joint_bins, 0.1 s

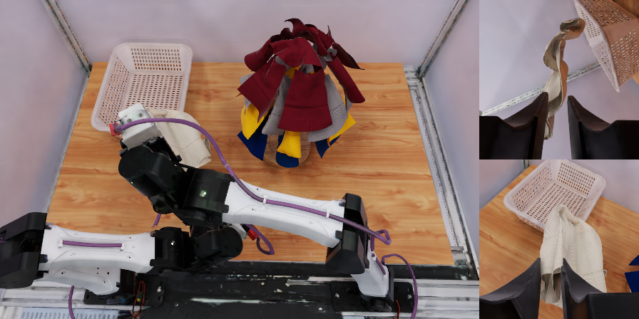R joints 79 117 121 -20 51 4, 238 204 338, 88 44 -19, 47 -87 15, 19. L joints -82 68 35 -10 -74 74, 201 116 214, 98 -7 -19, -15 43 -89, 21. Camera -161 -6 962, 50 3 -87, 3 -100 -2

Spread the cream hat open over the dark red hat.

128 128 128 128 128 128 1 131 132 126 140 131 134 64
